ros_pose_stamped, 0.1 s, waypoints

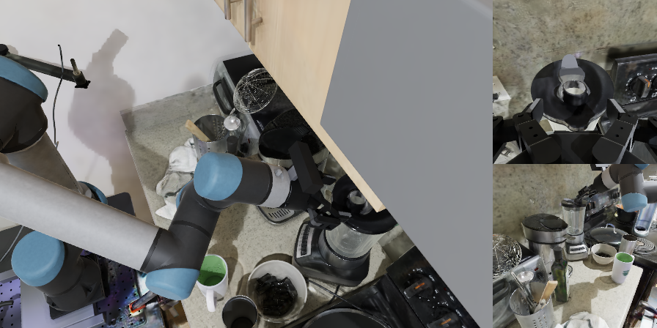R 636 -221 388, 83 -18 -54, -21 -98 0, 77. Camera 325 -474 997, 24 54 -81, 92 -40 0
pose: {position: {x: 0.6359, y: -0.2209, z: 0.3876}, orientation: {x: 0.871, y: -0.093, z: 0.479, w: 0.052}}
gripper: {position: 0.0768}

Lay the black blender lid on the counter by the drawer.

pose: {position: {x: 0.6558, y: -0.2252, z: 0.3849}, orientation: {x: 0.870, y: -0.092, z: 0.481, w: 0.053}}
gripper: {position: 0.0632}
